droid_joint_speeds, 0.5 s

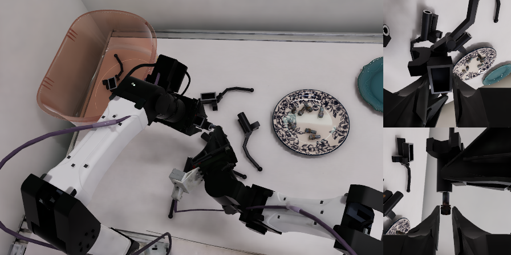R joints 68 108 53 40 41 -82, 297 77 178, 88 44 -21, 16 14 98, 15. L joints -25 94 82 -58 2 -89, 330 125 185, 29 -13 -95, 86 -39 32, 29. Camera 2 3 876, 40 18 -90, 7 -98 -16

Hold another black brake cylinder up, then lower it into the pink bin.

[0.02, 0.01, 0.01, 0.00, 0.02, 0.01, 1.00, 0.02, 0.00, 0.00, 0.01, 0.01, 0.01, 1.00]
